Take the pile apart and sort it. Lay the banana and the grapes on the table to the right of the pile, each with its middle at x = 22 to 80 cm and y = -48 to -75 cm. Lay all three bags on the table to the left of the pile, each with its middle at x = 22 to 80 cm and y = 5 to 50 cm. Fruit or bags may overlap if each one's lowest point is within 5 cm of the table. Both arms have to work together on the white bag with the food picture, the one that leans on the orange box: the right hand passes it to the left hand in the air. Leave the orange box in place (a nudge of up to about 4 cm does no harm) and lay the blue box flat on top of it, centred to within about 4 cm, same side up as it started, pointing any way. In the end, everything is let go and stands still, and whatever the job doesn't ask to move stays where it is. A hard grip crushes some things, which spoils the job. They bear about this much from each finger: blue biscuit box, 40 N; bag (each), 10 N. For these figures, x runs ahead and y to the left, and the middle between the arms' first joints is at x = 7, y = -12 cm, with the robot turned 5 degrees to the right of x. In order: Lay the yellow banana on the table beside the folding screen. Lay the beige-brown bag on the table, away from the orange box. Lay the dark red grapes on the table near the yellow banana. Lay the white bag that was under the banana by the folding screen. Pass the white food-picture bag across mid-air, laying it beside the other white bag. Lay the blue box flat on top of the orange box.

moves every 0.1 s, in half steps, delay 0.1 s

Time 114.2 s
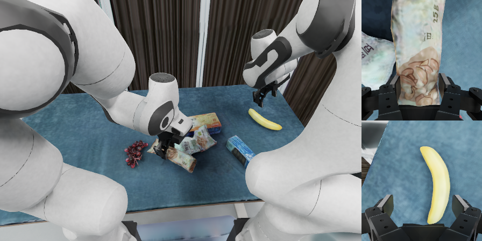C545 R598651441534594506422532447075e574526340 L486662376500600499450500414046e447519303

hold
hold
hold
hold
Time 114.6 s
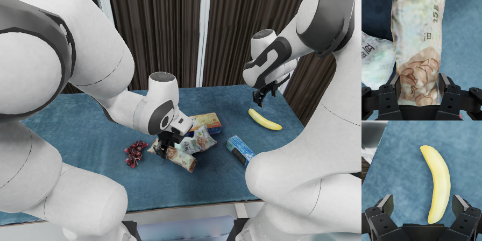C545 R598652441534594506421532447075e574526341 L486662376500600499450500414046e446519302

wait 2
R487500495498494499500 L491500504
R471500491497488501500 L483500507502496501500
R443504483496478500500 L469500511502494501500
R421506474493466501500 L457500513502492501500
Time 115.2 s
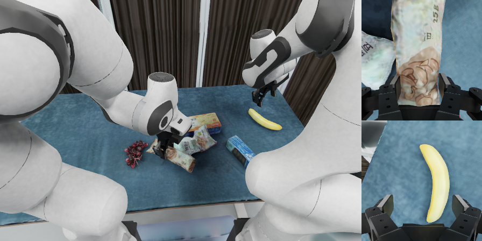C545 R596652442534594506423531444075e573526341 L485662376500600499451500413046e446519302

R426504469495468502500 L457500513502494501500
R422502463495466502500 L446500516502492501500
R421496458495464502500 L435498520502490501500
R426490456496464503500 L432498520502490501500
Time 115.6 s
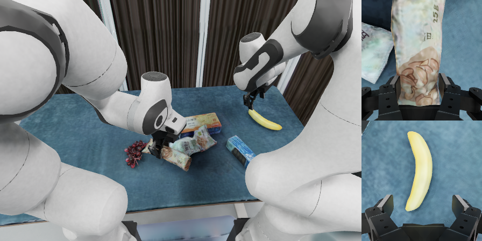C545 R583655440532595507432528432075e571526341 L479662376501600499455500411046e445519300

R418488454496460503500 L423498520502490501500
R415486450496458503500 L419498520501490503500
R422486451496462500500 L423500518503490504500
R420488450496462500500 L419500516503490504500
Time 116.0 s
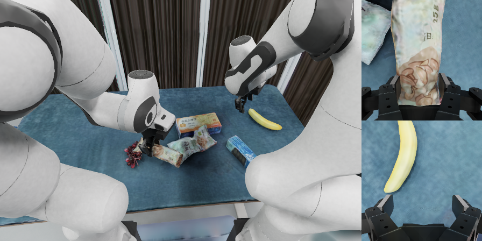C545 R570656436528596509445524420075e568525339 L470661378502600499460500408046e443519299

R417488451496460500500 L417500515502490505500
R424488455497462501500 L420498514502492505500
R423490454497460501500 L416498514502492505500
R421490453497460501500 L411498514502490505500
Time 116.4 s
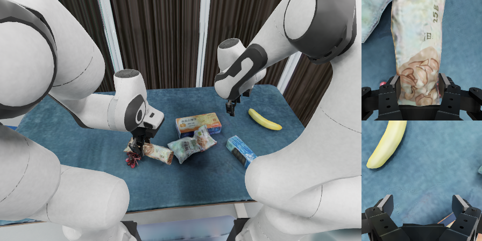C545 R557657432525596511460520410075e565524336 L461661380503600499466500406046e442519298

R427490454497462501500 L415498511501492507500
R425490453497460501500 L411498509501490507500
R423490454496458500500 L410498506501490507500
R431490456497462501500 L416498505501492507500
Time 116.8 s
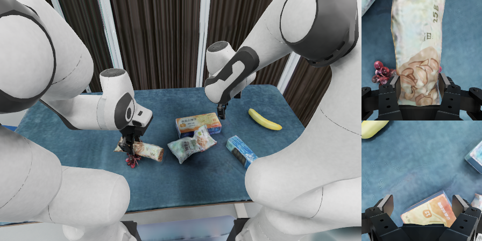C545 R546657429522597512475517405075e563524335 L452661381503600500472501404046e441519297

R426490456497462501500 L412498503501492507500
R424492455497460501500 L410498502499490506500
R432492457497462501500 L414498499499492506500
R428492457497460501500 L411498498499492506500
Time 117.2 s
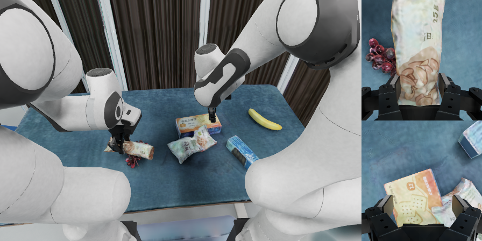C545 R533658425518598512493514401075e560524335 L442661381503600500478501402046e441519297

R427494459496460500500 L409498497499490506500
R432494461497462501500 L414498495499492506500
R428498461495460502500 L411498493499490506500
R423500461495460502500 L410498490499490506500
